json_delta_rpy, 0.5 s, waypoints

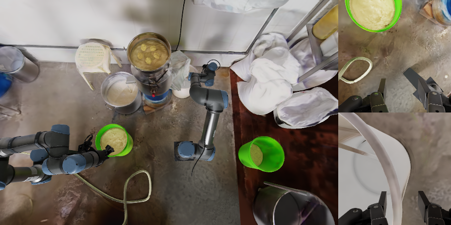R 697 -715 192, 8 24 -97, -35 -90 -25, 44. L -34 -52 726, 19 -17 -97, 73 -63 25, 46. Camera -100 -391 1772, 28 -1 -96, -3 -100 1

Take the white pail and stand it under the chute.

{"right": {"position": {"x": -25.7, "y": -70.0, "z": 115.9}, "rotation": {"roll": -0.3, "pitch": -0.8, "yaw": 0.0}, "grip": 0.50}, "left": {"position": {"x": -0.2, "y": 0.1, "z": 0.0}, "rotation": {"roll": 0.1, "pitch": 0.0, "yaw": 0.1}}}
